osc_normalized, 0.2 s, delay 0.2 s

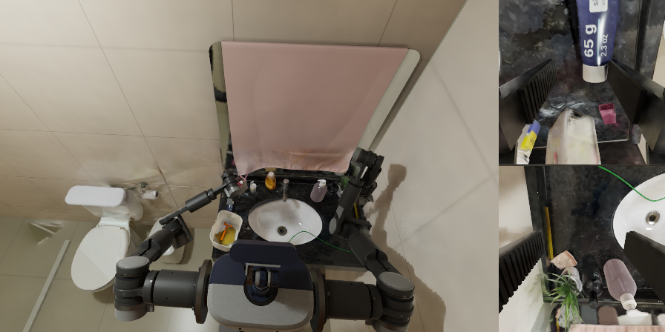R 452 -425 233, -3 -2 -100, -2 100 -2, 75. L 538 154 32, 12 -2 -99, 17 99 0, 52. Camera -152 24 1383, 57 3 -82, 6 -100 0

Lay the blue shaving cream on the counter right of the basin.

[0.000, 0.000, 0.000, 0.000, 0.000, 0.000, -0.99, -0.023, 0.038, -0.058, 0.000, -0.001, 0.014, -0.42]
